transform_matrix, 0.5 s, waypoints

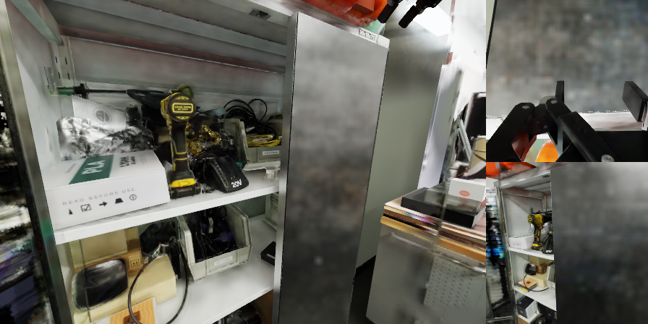R 540 -123 708, 73 -13 -67, 18 98 0, 60. Camera 265 396 490, 86 -46 -21, -47 -88 1
matrix: -0.659 0.176 0.731 0.540 0.118 0.984 -0.130 -0.123 -0.743 0.001 -0.670 0.708; gripper: 0.060

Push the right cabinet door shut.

done
